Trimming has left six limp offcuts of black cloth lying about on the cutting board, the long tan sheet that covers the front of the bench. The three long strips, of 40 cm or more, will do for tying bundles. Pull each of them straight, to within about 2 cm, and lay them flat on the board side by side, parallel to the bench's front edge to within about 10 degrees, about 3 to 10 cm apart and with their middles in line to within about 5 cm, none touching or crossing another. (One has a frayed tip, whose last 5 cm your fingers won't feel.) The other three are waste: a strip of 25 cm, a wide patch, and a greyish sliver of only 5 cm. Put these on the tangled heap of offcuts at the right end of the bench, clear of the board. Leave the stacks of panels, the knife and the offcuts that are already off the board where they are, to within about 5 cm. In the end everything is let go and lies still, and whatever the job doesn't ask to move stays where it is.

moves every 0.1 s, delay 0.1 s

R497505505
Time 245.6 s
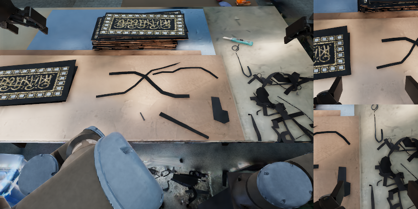C555 R603586366504588547600498495087 L397581377502587550600499496087

R489521518496500501500
R477544535492499501500
R465569547488499502500
R457590550487499502500
R453609546485500502500
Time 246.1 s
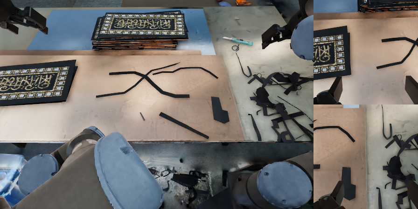C555 R590613384502594533600500496087 L397581377502587550600499496087

R453622536483499502500
R456627522482500502500
R462624507483500501500
R469614494485501500500
R477598486487501499500
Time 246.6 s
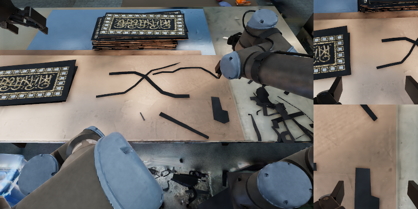C555 R572668390500600508600501496087 L397581377502587550600499496087

R485574483489501500500
R492546487493500500500
R497520494497500500500
R499505499
hold
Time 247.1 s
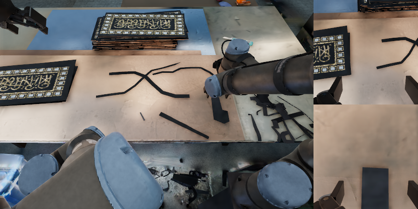C555 R569684386500600500600500495087 L397581377502587550600499496087

hold
hold
R500502500500500500474
R500503501500500500474
R501504501500500500475
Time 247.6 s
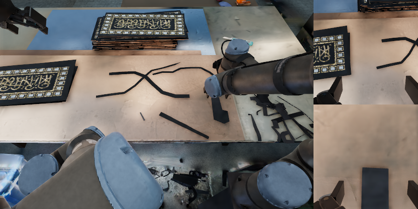C555 R569685386500600500600500496067 L397581377502587550600499496087

R501504501500500500490
R501503501
R501503500
R502503500
R502503500
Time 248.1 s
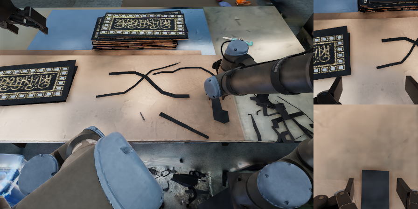C555 R569686387500600500600500496062 L397581377502587550600499496087

R501503501
R501503501
R501502500
R501502500
R500502500
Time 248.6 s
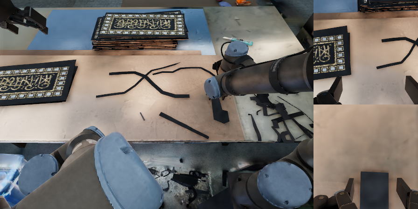C555 R570687387500600500600500496062 L397581377502587550600499496087

R500503500
R500503500
R500503500
hold
hold
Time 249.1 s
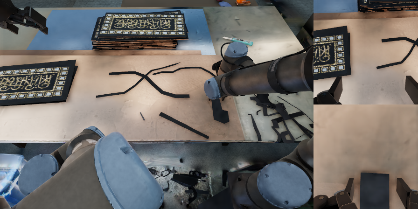C555 R569688387500600500600500496062 L397581377502587550600499496087

hold
hold
R500500500500500500460
R500500500500500500460
R500500500500500500460
R500500500500500500460
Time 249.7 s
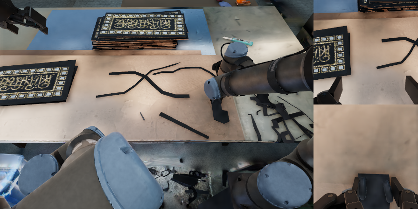C555 R569688387500600500600500496035 L397581377502587550600499496087

R501500499500500500465
R501500499500500500465
R500500499500500500465
hold
hold
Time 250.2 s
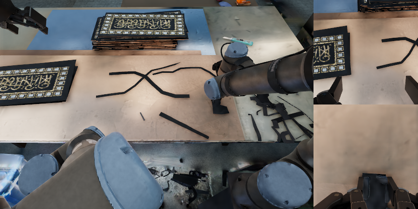C555 R569688387500600500600500495035 L397581377502587550600499496087

R514495498500506500490
R546481493500521500490
R584465482500540500490
R604455470500551500490
R596459462500549500490
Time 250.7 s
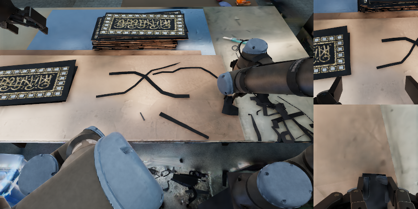C555 R599676379500600500586500449035 L397581377502587550600499496087

R566471468500535500490
R530486483500517500490
R508496495500504500490
hold
hold
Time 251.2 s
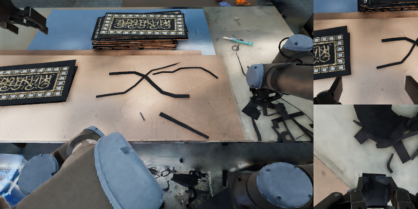C555 R611671372500600499572500431035 L397581377502587550600499496087

hold
hold
R507500502501504500490
R527502505501513500490
R554506508500526500490
R580511507500537500490
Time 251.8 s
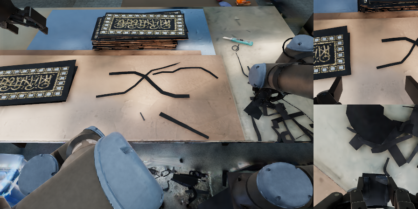C555 R620672374500600500561500421035 L397581377502587550600499496087

R596515500500544500490
R604518490500545500490
R599519482500542500490
R583518479500535500490
R554513483500523500490
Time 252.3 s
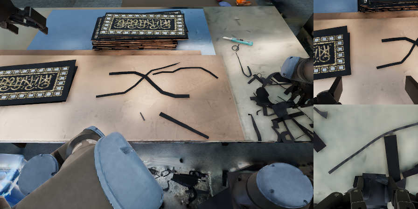C555 R665680368500600500495500400035 L397581377502587550600499496087

R525506492500510500490
R506501499
R500500501
hold
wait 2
R500500500500500500520
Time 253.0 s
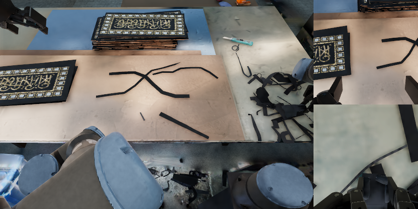C555 R669681366500600500490500401035 L397581377502587550600499496087

R500500500500500500520
R500497500500500500520
R500494500500500500514
R500489500500500500481
R500485501500500500479
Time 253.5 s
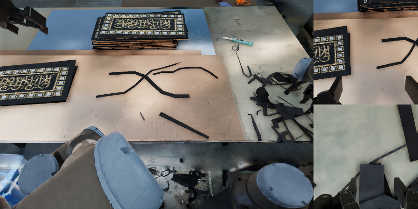C555 R669679366500600500490500401055 L397581377502587550600499496087

R500482501500500500479
R500482501500500500494
R501488501
R501494501
hold
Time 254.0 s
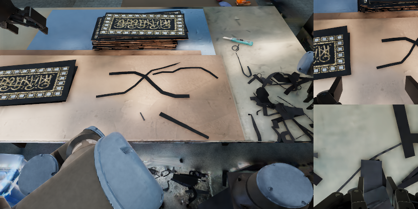C555 R669673367500600500490500401034 L397581377502587550600499496087

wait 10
R497500501
R491500504
R481501508500502500500
R470502512
R461502515500503500500
R452501516500503500500
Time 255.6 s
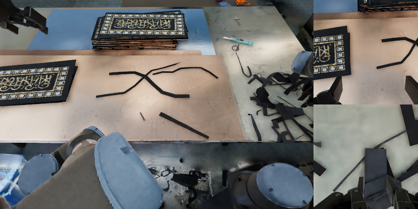C555 R660674371500600500488500401034 L397581377502587550600499496087

R444501516500504500500
R437502515500505500500
R431503513500505500500
R426504509500505500500
R423504504500505500500
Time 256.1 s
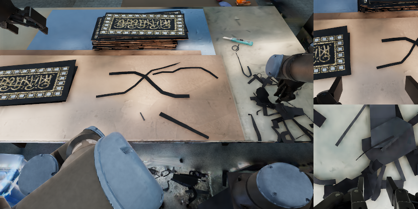C555 R631674378500600500480500402034 L397581377502587550600499496087

R421504499500506500500
R421505493500507500500
R421506488500507500500
R424507482500506500500
R427507476500506500500
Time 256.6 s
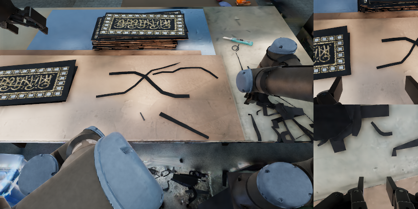C555 R594676375500600500470500405034 L397581377502587550600499496087

R432507471500506500500
R437507468500507500500
R442508465500506500500
R448509463500506500500
R455509462500506500500
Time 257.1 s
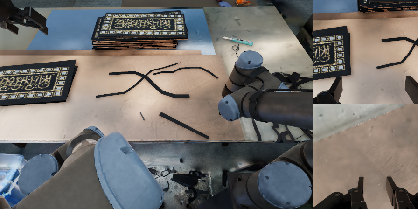C555 R565680360500600500461500408034 L397581377502587550600499496087

R462509463500506500500
R467508464500505500500
R472508466500504500500
R477508469500504500500
R483507473500504500500
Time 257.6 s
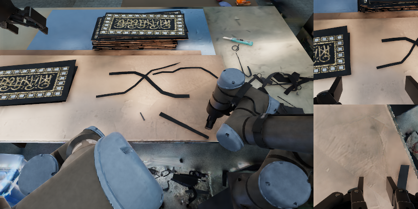C555 R549684343500600500453500412034 L397581377502587550600499496087

R487506477500503500500
R490505481500503500500
R493505486
R496503491
R499501496
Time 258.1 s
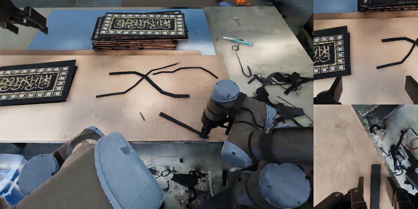C555 R545685337500600500450500413034 L397581377502587550600499496087

hold
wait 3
R501502500
R501503500500501499500
R500503501
R500503501
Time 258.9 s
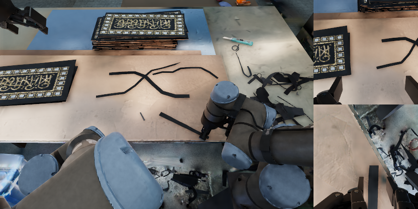C555 R546686336500600500449500414034 L397581377502587550600499496087

R500503501500501500500
R500503501
R501503500500502500500
R501502500
R501502500
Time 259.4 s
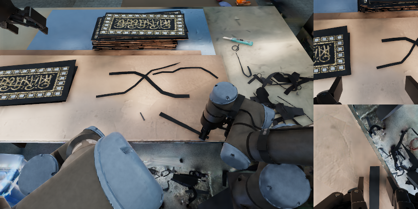C555 R546687337500600500448500415034 L397581377502587550600499496087

R500503501
R500502500
hold
hold
hold
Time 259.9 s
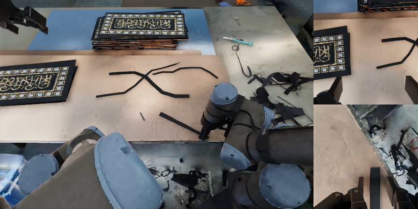C555 R546688337500600500448500415034 L397581377502587550600499496087

hold
R500501500500500500466
R500501500500500500466
R500500500500500500466
R501500500500500500481
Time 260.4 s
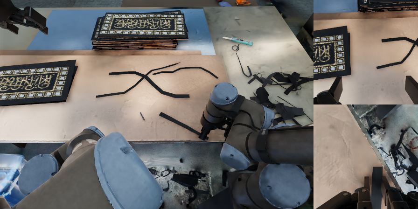C555 R546688336500600500448500415017 L397581377502587550600499496087

R500499500500500500483
R500500500500500500483
R501498499500500500483
R499499501
hold
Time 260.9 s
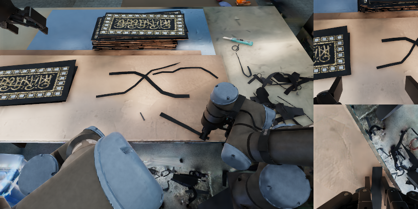C555 R546687336500600500448500415017 L397581377502587550600499496087

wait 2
R501499503
R506496509
R515493518
R524489526
R534487533
R543484536
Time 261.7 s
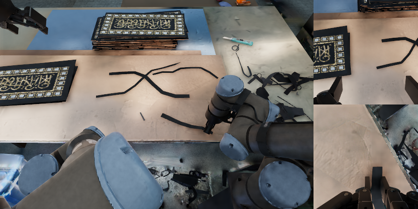C555 R554684345500600500448500415017 L397581377502587550600499496087

R553482537
R561480536
R569479532
R573479526
R574479519
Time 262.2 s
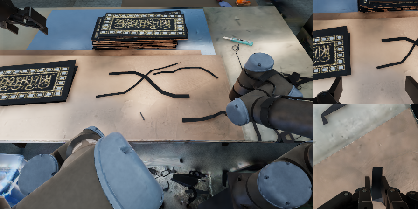C555 R586673361500600500448500415017 L397581377502587550600499496087

R572480512
R567482505
R557485500
R543489498
R527493498
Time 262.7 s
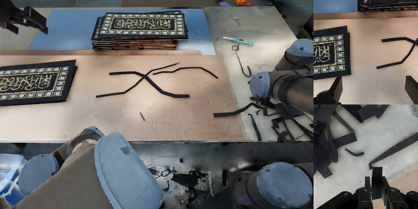C555 R611667363500600500448500415017 L397581377502587550600499496087

R512497499
R503499500
hold
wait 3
R506500503
R523501512
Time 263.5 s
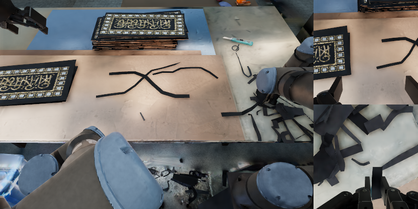C555 R615666363500600500448500415017 L397581377502587550600499496087

R549503523
R577507530
R600513528
R616521518
R621528505
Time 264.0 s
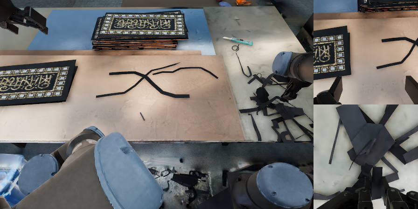C555 R656671373500600500448500415017 L397581377502587550600499496087

R614532492
R595529485
R561520485
R527509492
R506503498
